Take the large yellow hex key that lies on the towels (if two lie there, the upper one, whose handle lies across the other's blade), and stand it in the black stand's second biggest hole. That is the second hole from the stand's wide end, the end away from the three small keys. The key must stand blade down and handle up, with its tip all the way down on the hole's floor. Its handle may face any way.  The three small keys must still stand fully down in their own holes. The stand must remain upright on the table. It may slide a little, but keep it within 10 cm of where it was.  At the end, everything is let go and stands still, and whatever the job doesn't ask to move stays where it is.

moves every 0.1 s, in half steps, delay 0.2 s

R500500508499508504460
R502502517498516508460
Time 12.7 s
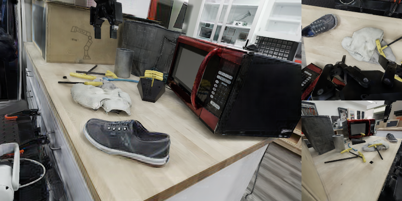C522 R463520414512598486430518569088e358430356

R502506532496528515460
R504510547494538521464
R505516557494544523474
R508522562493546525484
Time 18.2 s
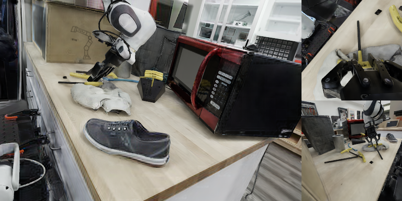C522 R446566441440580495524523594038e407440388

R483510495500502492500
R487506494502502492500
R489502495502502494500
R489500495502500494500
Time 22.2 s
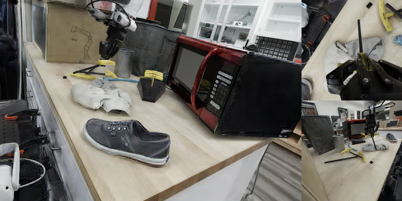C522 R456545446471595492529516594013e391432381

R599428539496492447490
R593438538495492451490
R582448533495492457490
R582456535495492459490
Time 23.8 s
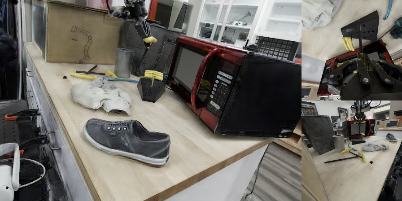C522 R501522463548586485529501596013e394434386

R530496527499490475490
R526496526499490475490
R525496523499490475490
R522500525498490477490
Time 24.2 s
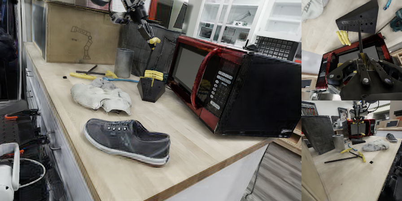C522 R506522466558580484528499596013e395435388

R515500521498490483490
R511502520498488483490
R511502520499488481490
R507500519498488483490
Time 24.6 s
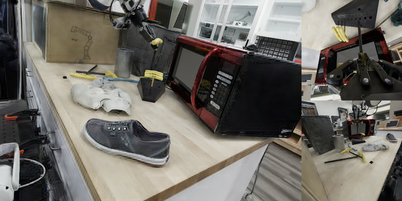C522 R509523467565574483528498596013e396436389

R500502516499488487490
R496500515500490494490
R492498512499490496490
R493496511499490496490
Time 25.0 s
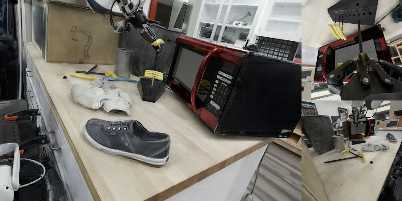C522 R511523468570570483527496596013e397437391

R493496511499490496490
R494498509501490496490
R493500502501494498490
R495498496
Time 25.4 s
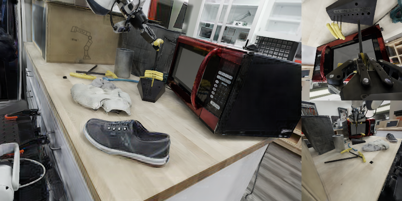C522 R511523469571569485525496597013e397437391

R495496495
R495494495
R495494496
R497496497
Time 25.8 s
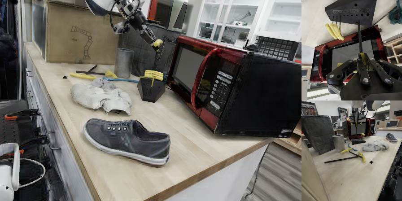C522 R511524470572568486523496597013e397436390

hold
hold
hold
hold
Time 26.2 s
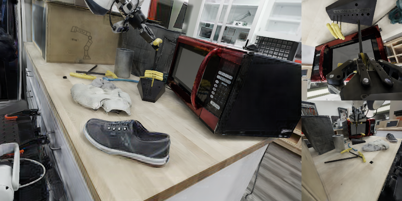C522 R510523469572568486522496597013e396436390

hold
R502510507
R503520513498498501490
R505530520
R510536525497498503490
R512532524
R516528523
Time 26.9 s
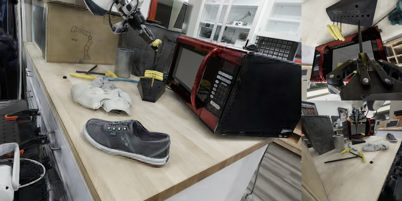C522 R510524469572568486522497597013e397436390

R518524524
R519516522
R518514524499500502490
R520512524
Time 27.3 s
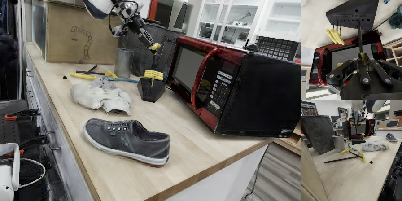C522 R509528470571569486522498598013e398437392

R520510524
R518510526
R516510525
R516510525
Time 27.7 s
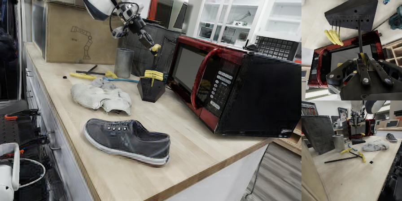C522 R510529471571569486522498598013e399438393

R516510523
R515508521
R516508519
R514508518
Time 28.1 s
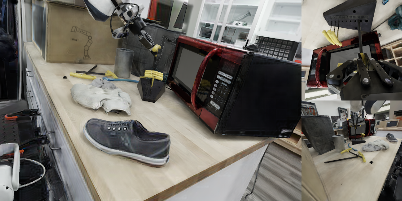C522 R511530472571570486521498598013e399438393

R514508516
R512510516
R511510513
R508508510
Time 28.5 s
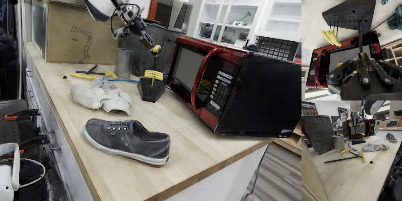C522 R511530473571569486521498598013e400439394

R505508505
R503506505
R501504502
hold
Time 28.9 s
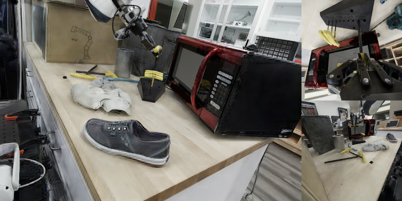C522 R512531474571569486521497598013e401440395

hold
R498496499
R498496499
R496498499
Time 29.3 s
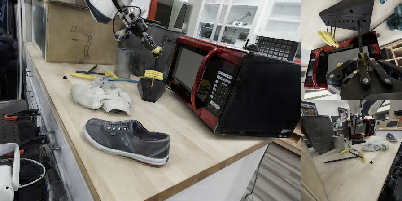C522 R513532475570570486522498598013e402440396

hold
hold
hold
hold
hold
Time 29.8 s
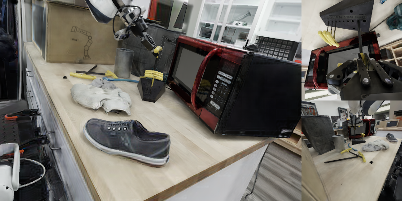C522 R513531475570570486522498598013e402440396

hold
R501504498
R502506499
R502512501
R504518501498500501490
R504520501
R504524501
R504524501
